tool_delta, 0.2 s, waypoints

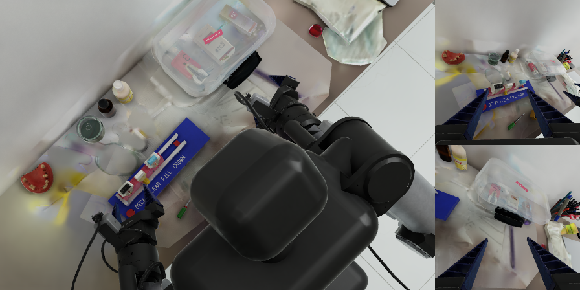R 113 1318 390, -44 64 63, 47 -44 77, 87. L -204 1267 122, -23 48 85, 80 -40 44, 87. Camera 1439, 0 98 19, 100 0 0

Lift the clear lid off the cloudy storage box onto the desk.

R496512504494497491497 L513528517491500494497
